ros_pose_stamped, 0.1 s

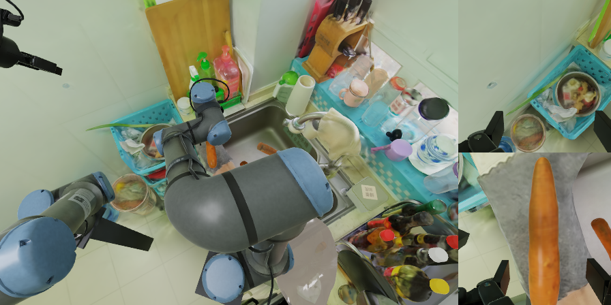R 460 -87 80, 0 0 -100, 45 -89 -1, 76. L 369 373 430, 48 3 -88, 3 -100 -2, 87. Camera 26 -315 945, 43 14 -89, 31 -95 0
right_pose: {position: {x: 0.4605, y: -0.0865, z: 0.0803}, orientation: {x: -0.973, y: -0.232, z: 0.002, w: 0.003}}
right_gripper: {position: 0.0755}
left_pose: {position: {x: 0.3692, y: 0.3726, z: 0.4301}, orientation: {x: -0.968, y: -0.014, z: -0.249, w: 0.012}}
left_gripper: {position: 0.0871}

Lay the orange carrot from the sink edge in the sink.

right_pose: {position: {x: 0.4591, y: -0.0873, z: 0.0641}, orientation: {x: -0.973, y: -0.232, z: 0.003, w: -0.001}}
right_gripper: {position: 0.0624}
